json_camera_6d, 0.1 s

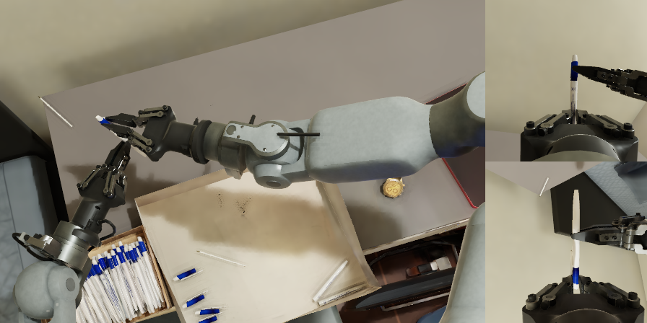R -229 -67 1023, -92 -20 33, -31 89 -33, 11. L -207 -34 1075, 38 -88 29, 81 16 -56, 9. Camera 1248, 0 -26 -96
{"right": {"position": [-0.229, -0.067, 1.023], "rotation": [0.229, 0.405, 0.885, -0.309, 0.893, -0.328], "gripper": 0.011}, "left": {"position": [-0.207, -0.034, 1.075], "rotation": [-0.449, -0.447, -0.773, 0.811, 0.160, -0.563], "gripper": 0.009}}

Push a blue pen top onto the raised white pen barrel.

{"right": {"position": [-0.226, -0.063, 1.029], "rotation": [0.240, 0.409, 0.880, -0.310, 0.892, -0.330], "gripper": 0.000}, "left": {"position": [-0.207, -0.034, 1.075], "rotation": [-0.449, -0.446, -0.774, 0.811, 0.160, -0.563], "gripper": 0.000}}
